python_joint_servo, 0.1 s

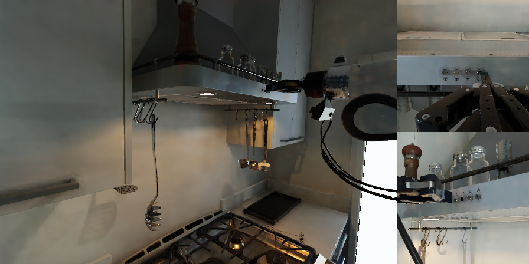R joints 17 -37 3 -115 0 169 1, 472 177 780, 95 32 1, -32 95 -1, 0. Camera -8 685 685, 89 -45 -8, -45 -89 2
arm.servo_j([0.290, -0.652, 0.044, -2.002, 0.004, 2.949, 0.023])
arm.gripper.move(0.000)

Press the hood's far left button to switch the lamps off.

arm.servo_j([0.296, -0.780, 0.028, -2.129, 0.007, 2.933, 0.018])
